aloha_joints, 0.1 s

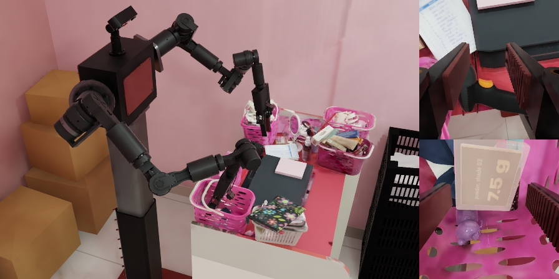R joints -44 72 74 -70 52 118 45, 413 -209 60, -32 -2 -95, -7 -100 5, 70. L joints 32 77 -65 -93 -42 116 -54, 510 249 179, 21 -4 -98, -16 -99 1, 35. Camera 869 -1471 1321, -29 77 -56, 94 35 0
[0.552, 1.350, -1.137, -1.619, -0.725, 2.026, -0.934, 0.41, -0.769, 1.254, 1.284, -1.222, 0.906, 2.051, 0.783, 0.82]

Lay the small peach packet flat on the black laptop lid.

[0.552, 1.350, -1.137, -1.619, -0.725, 2.026, -0.934, 0.43, -0.793, 1.259, 1.276, -1.226, 0.899, 2.024, 0.782, 0.83]
